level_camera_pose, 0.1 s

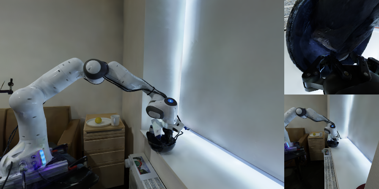R 180 443 893, 7 89 45, -8 -44 89, 55. Camera 484, 0 14 99, 100 -2 0
R545611473507589545492456589055

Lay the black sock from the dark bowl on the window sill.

R546611473508589545491456589014
